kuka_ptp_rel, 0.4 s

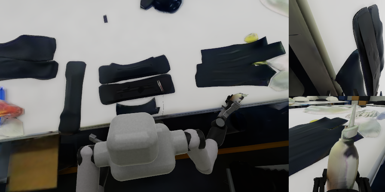R joints -33 21 35 -75 39 -18 -8, 226 -722 45, 62 -76 -19, -77 -63 1, 58. L joints 76 12 5 -130 -82 7 -1, 156 144 35, 74 -31 -60, 55 -24 80, 52. Camera 29 -23 1182, 27 -3 -96, -14 -99 -1

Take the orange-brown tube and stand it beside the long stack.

R: PTP_REL {A1 -7.69, A2 -2.09, A3 1.75, A4 -19.40, A5 0.17, A6 8.63, A7 -4.85}
R: GRIP(17.7)
L: PTP_REL {A1 1.43, A2 2.36, A3 -2.03, A4 3.22, A5 3.15, A6 -2.67, A7 -14.89}
L: GRIP(65.7)
